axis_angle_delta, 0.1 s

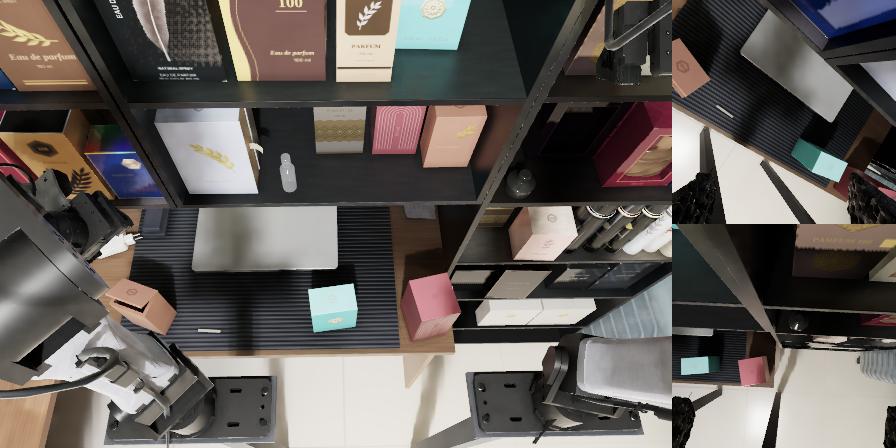R 276 -272 769, 47 0 -88, 0 -100 0, 94. L 244 379 476, 43 -15 -89, 53 -76 38, 67. Camera -88 49 1132, 47 -1 -89, -2 -100 0

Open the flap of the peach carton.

left position: -0.2 1.0 -3.4; rotation: -0.71 -0.15 0.69 6.4; gripper: 6.7
